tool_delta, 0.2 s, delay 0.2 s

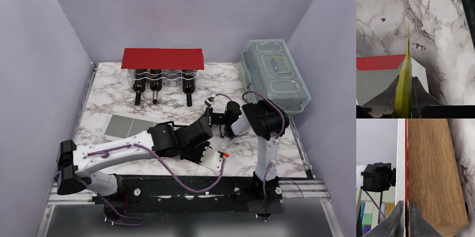R 77 779 406, -99 5 9, 6 98 20, 7. L 74 666 225, 56 82 5, -35 29 -89, 7. Camera 852, 0 87 49, 100 0 0

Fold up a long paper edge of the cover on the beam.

R501500500500500500532 L432498455506496480493
